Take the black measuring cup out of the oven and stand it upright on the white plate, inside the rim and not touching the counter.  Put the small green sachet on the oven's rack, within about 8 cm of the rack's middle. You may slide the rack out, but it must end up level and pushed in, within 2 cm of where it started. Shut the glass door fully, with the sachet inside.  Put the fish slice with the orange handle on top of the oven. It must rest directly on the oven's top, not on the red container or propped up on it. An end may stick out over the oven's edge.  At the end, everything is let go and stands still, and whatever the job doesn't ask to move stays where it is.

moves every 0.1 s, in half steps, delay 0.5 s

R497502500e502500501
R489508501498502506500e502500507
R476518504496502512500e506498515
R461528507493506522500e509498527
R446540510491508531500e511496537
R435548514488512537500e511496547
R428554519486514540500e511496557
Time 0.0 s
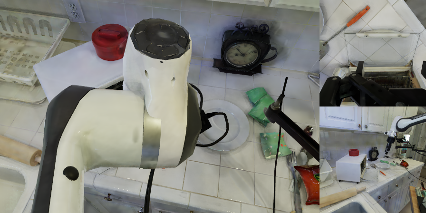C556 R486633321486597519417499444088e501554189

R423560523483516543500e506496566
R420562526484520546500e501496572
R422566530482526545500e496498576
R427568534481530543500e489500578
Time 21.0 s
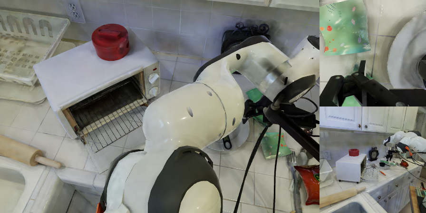C556 R579683350489599497401490506088e497596275

R527508483501494493500
R524506486499494494500
R524506486499494494500
R524506486499494494500
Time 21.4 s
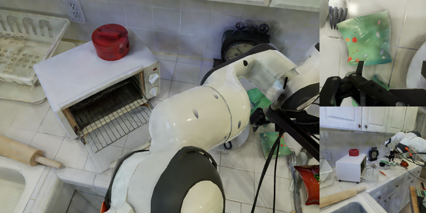C556 R587685345494600495400494502087e498597275

R525506484499494494500
R525506484499494494500
R523506488499496494500
R519504489501496496500
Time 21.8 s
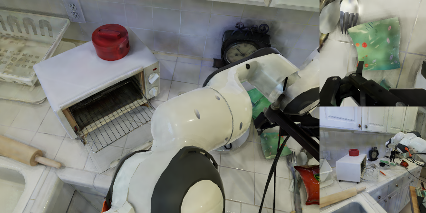C556 R590686343496600495400496501087e498597275

R513504493
R511504493
R509502495
R508502496
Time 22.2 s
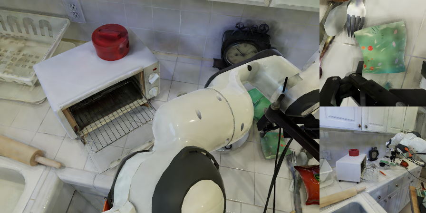C556 R592687341498600494400498499087e498598275

R505502497
R502502497
hold
hold
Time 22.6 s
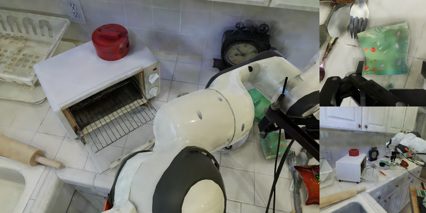C556 R593687341499600494400499499087e499598275

R496500502
R496498502
R496498502
R496498502
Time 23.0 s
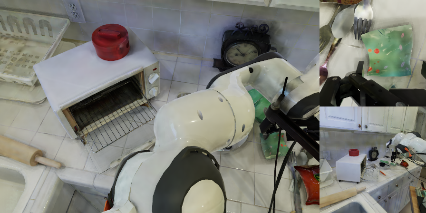C556 R594687340500600494400500498087e499598275

R496498502
R496498502
R497496500
R497496500
R497496500
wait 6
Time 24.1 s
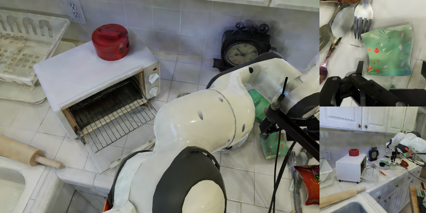C556 R594687341500600495400500497087e498598275

hold
R498512499498494499500
R498524496498488499500
R498538496500488500500
R499548494500488500500
R504554495500492500500
R507556495500494497500
R511552499
R513548500
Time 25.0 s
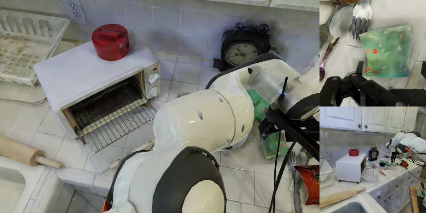C556 R593689340500600494400499495087e498598275

R512536502
R512528504
R512520504
R512516507
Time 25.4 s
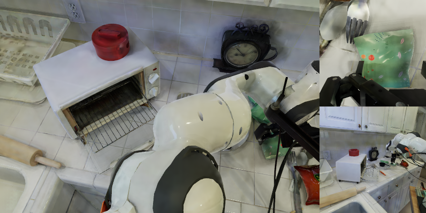C556 R592696339500600494400499492087e498599276

R512516507504500501460
R512516507504500501460
R512514504503500500460
R513510503501498498460
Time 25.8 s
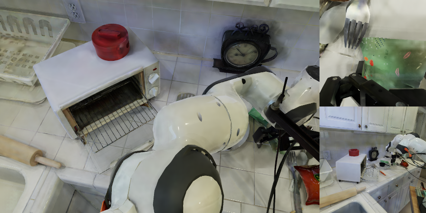C556 R592699339500600493400500491087e497600277

R507510501500498500460
R504512501498500499460
R500486503497500500460
R495460506497500500460
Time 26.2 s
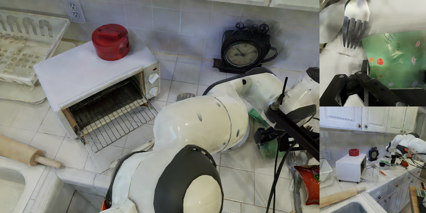C556 R593699339500600495400500491068e498600277

R469426519502498501490
R445392530506494502490
R419394537512492504490
R399406540515490507490
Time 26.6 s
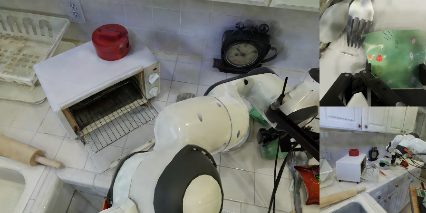C556 R593699339500600495400500491066e497601277

R390428532517490511490
R415450514512494510490
R417458511515494510490
R419460512517492508490
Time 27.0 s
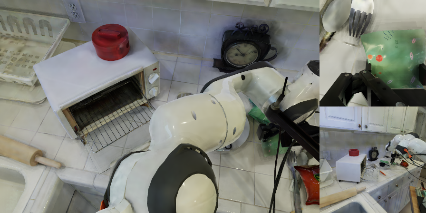C556 R591691344503600497401503487066e494599276

R407456518519490508490
R420460510515492507490
R413460507514492508490
R409462504514490508490
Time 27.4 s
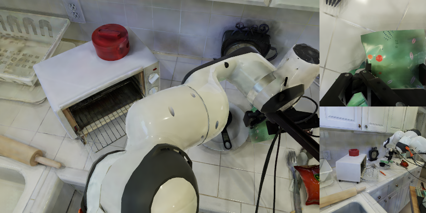C556 R578684350501600503402501483066e487593273

R401462505515488510490
R418466501514492508490
R411468496511492509490
R407470492509492507490
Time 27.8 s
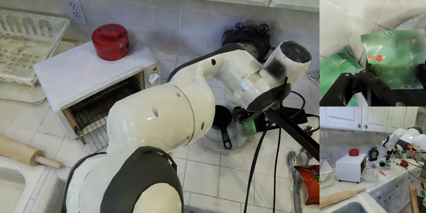C556 R568681355500600509402502478066e481589270

R395470490509490507490
R415474488509492507490
R410476484508492509490
R408478480505492509490
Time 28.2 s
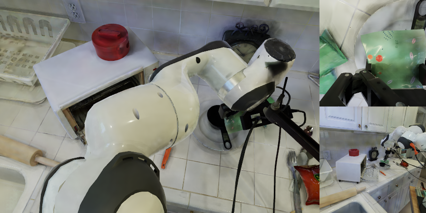C556 R557679357498599513404502473066e475585266

R398478480505490509490
R417478482505492509490
R413480481505492507490
R409480479504492508490
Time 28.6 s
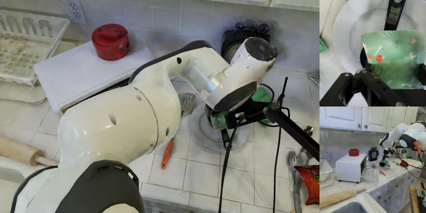C556 R545677358498599516405503469066e469581262

R398480477504490508490
R418480478504494508490
R415482478504494508490
R412482476502494507490
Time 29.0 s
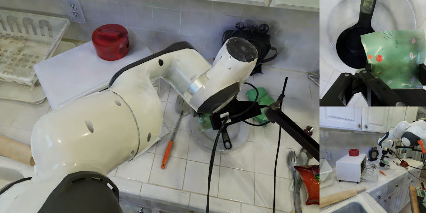C556 R534676358496598517407502465066e464578257

R401482477501492508490
R419482476501494508490
R418484478499494507490
R416484477501494506490
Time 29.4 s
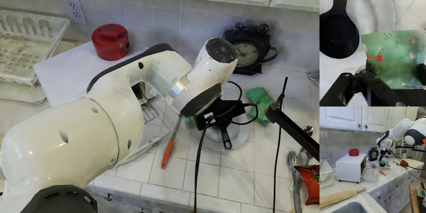C556 R522674358495598519408503460066e460575252

R405484475501494506490
R422486476499496507490
R419490476498496506490
R418492478496494505490
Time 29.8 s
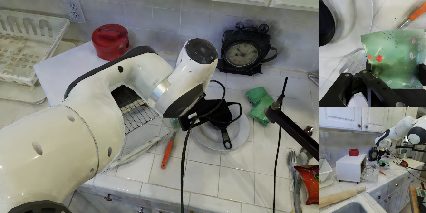C556 R510673358493598520410502456066e456573247

R409492479495494503490
R429492479495496503490
R425494481493496502490
R424496483493496499490
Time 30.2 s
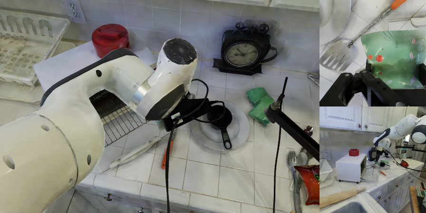C556 R498672358492597521412503452066e453572242

R413498487491494498490
R430498488491496498490
R432500492490496497490
R441502494490498497490
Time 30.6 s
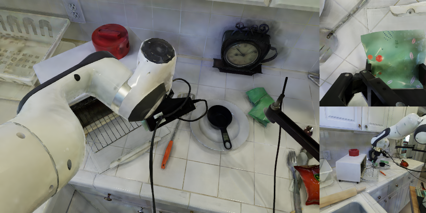C556 R486672358490598520414502449066e450572239

R441502494488498496490
R447502493487498497490
R453500491488498496490
R470498489490500497490
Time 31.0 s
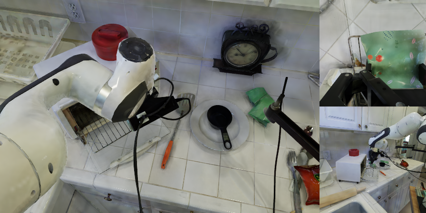C556 R474673358490598518416502446066e447573237

R478496490490500497490
R479494488490500497490
R479494488490500497490
R479494488490500497490
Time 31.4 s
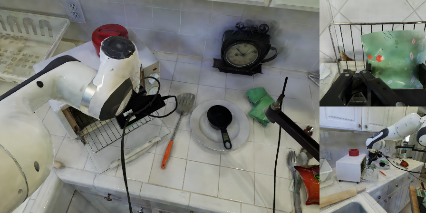C556 R466674359491598516417501445066e445574237

R479496488490500497490
R479496488490502497490
R482494488491502498490
R489494488491502498490
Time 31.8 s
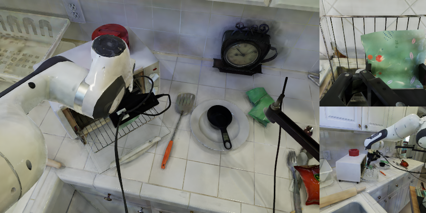C556 R463675359492599515417502444066e443576238

R493492487491502498490
R497492485492502501490
R498492486493502499490
R498492486493502499490
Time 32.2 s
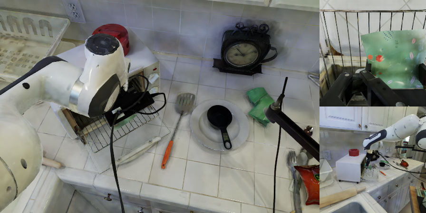C556 R460675359493599513418502443066e442577238

R497490488494502501490
R496490492
R495492493
R497494495
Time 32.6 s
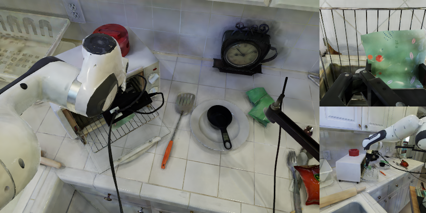C556 R460675359494599513417502444066e441577238

R497496498
hold
hold
R500504497
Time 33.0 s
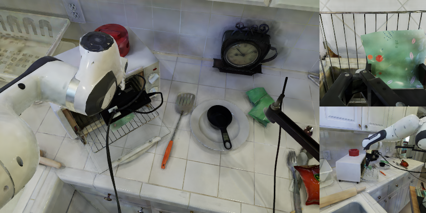C556 R460675358495599510417502444066e442577238

R500506497
R501506498
R501504498
hold
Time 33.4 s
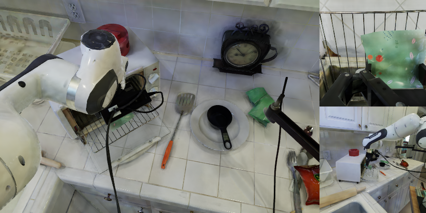C556 R459674358493599510417500444066e443576238

hold
hold
hold
R502516504
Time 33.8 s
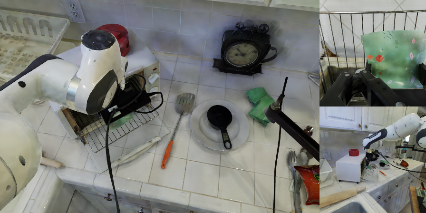C556 R459674357493599510417500444066e443576238

R502532507
R501540508
R503542510
R503532512
R503522512
R502516514
R502512514
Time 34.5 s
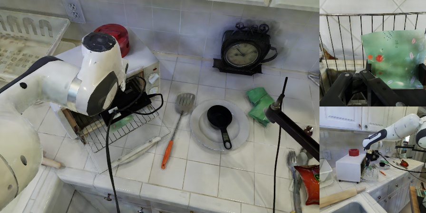C556 R459677357493599509417499444066e443576238

R502512514504498501522
R503514515504498501522
R502512514504498501522
R503512512504500498517
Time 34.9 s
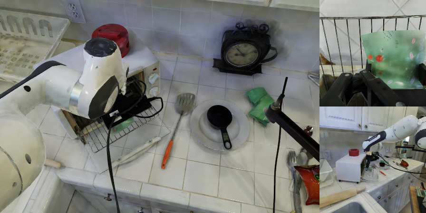C556 R459680356493599508417499444066e443577239

R509484502504500498508
R513460490
R529456464507500503500
R540462437512498507500
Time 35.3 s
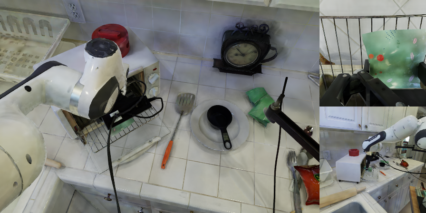C556 R459680357493599509417499444079e443577240

R545474415514498511500
R543490401515498517500
R538500398515498520500
R538508398517498521500
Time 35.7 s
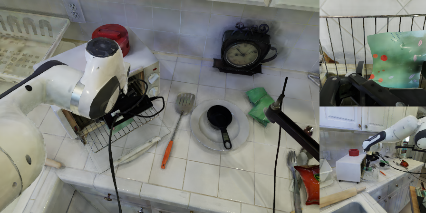C556 R462677357494599511417501445088e443576237

R520510424512498520500
R511536442509498517500
R504560460509498515500
R503550477508498509500
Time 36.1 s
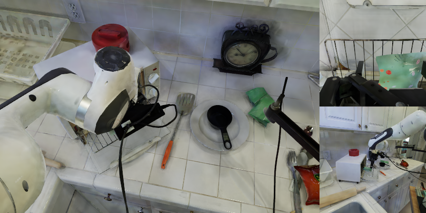C556 R471674347492598519417504445088e446569228

R492548501507498508500
R479544527507498508500
R465528554509498507500
R457510573511500509500
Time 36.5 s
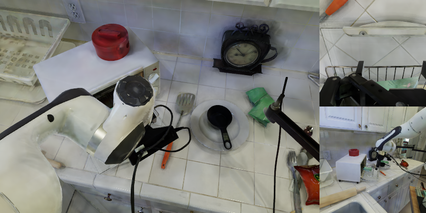C556 R475678337486596523417501445088e453563222

R451492587512500507500
R452488592512500507500
R455492592512500504500
R455496592510500503500
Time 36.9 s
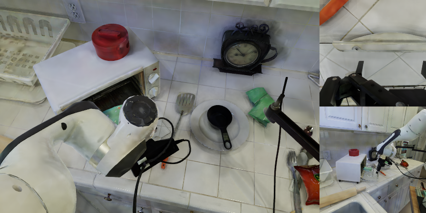C556 R473687336484596525417500444088e456563225

R458500587509498502500
R459504583506498502500
R462504577506498502500
R463506572
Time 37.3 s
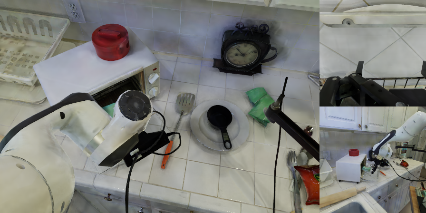C556 R465686348479593530417499444088e454566231

R467506563505498504500
R469506557
R479504542
R486504530
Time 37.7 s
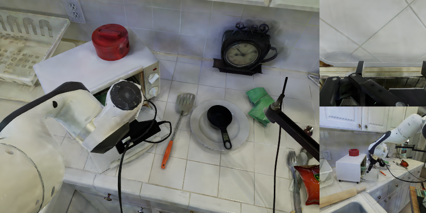C556 R458686358478591534417500445088e450570236

R489504520
R492504514
R491502511
R491502511
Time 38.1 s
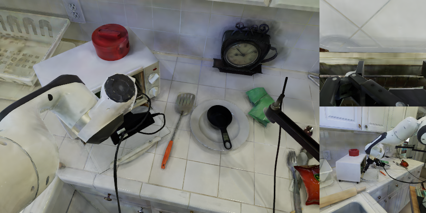C556 R454686366477590536417501444088e447574240

R512494492498506503460
R534486473496514502460
R556478453497518500460
R567472433496522499460
